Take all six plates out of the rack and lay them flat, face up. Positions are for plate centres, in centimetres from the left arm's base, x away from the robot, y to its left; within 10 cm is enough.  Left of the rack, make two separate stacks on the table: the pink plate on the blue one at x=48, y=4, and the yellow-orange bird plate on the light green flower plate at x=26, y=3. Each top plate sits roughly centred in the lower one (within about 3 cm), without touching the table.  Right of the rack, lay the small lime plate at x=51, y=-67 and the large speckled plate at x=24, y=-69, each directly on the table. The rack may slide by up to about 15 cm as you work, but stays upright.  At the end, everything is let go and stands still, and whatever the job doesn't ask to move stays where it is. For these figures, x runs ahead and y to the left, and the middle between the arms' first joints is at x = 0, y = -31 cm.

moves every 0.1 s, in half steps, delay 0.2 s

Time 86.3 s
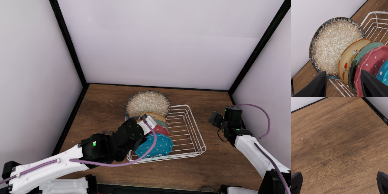C548 R610681370528563572588514454088 L500638337537540584567551446042

L496598466488502531500
L492584474490500527500
L489576477492498525500
L490578473492500525500
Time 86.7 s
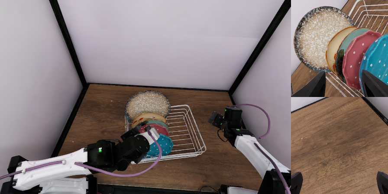C548 R610681370528563572588514454088 L502648331536547580559555441043

L488576475492500525500
L487566483493498522500
L485562491495496520500
L488558495495496520500
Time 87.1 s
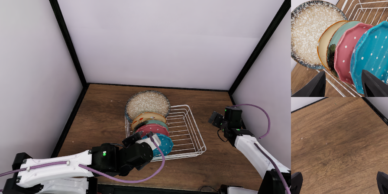C548 R610681370528563572588514454088 L503654327536551579555557439043

L488558497495498520500
L490558499495498518500
L490558499495498518500
L492554498495500516500
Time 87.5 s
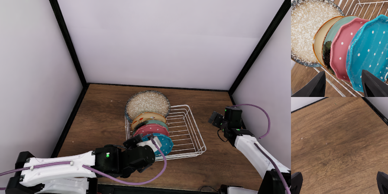C548 R610681370528563572588514454088 L503657326534553578553558438043

L494546498497500514500
L494540496497500512500
L496536496497500510500
L494534498497500510500
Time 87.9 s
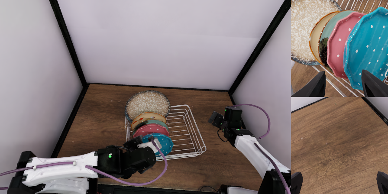C548 R610681370528563572588514454088 L502660326532554578551559438043

L494534498497500510500
L494534498497500510500
L496528498497500510500
L498518498498500506500
L498508498
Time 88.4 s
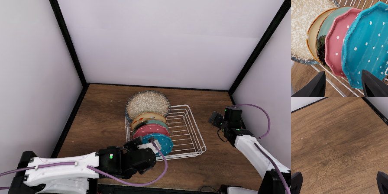C548 R610681370528563572588514454088 L502663326530555578549561438043

L496504498
hold
hold
hold
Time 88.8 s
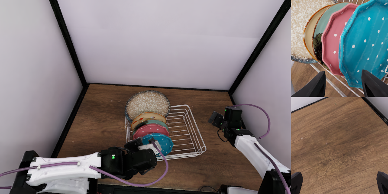C548 R610681370528563572588514454088 L502664326529556577548561437043

L505502512
L512504527498502498500
L516512539
L523516545
L526514532500506500500
L528514526500508500500
L525510522500508498500
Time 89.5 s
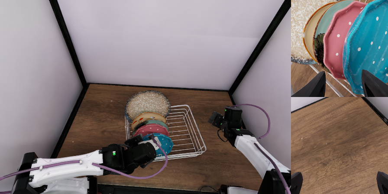C548 R610681370528563572588514454088 L502666331528557577549560437043

L521510521
L521512519500504498487
L521512515502504500487
L519512515502504500492
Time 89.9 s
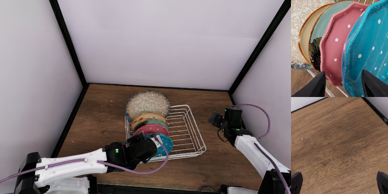C548 R610681370528563572588514454088 L504669334529558576548560436041

L515512515502504500491
L515510517502502498491
L513506515502502498490
L513502511502502498495
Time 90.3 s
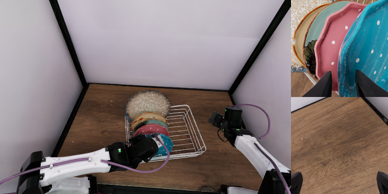C548 R610681370528563572588514454088 L505671336529558576548560436025

L510500507
L508498507
L506498508
L506500508
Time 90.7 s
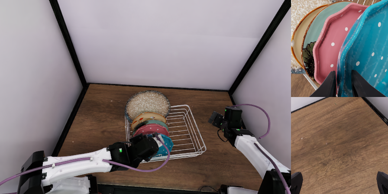C548 R610681370528563572588514454088 L506672336529558576548560436018

L506500506500502500482
L504500504500502500482
L504502500498502500492
L504502500498502500492
